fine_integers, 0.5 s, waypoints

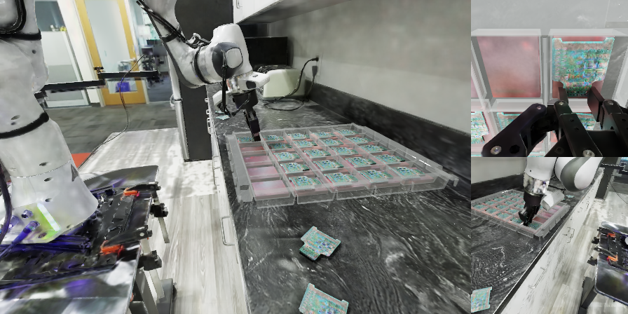R 546 182 29, 25 -4 -97, 9 100 -2, 29. Camera 334 -521 324, 17 88 -45, 98 -21 -3
54589,18223,2861,1341,28869,-407,2878

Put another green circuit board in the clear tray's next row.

54824,18381,2871,1478,28616,-345,4263
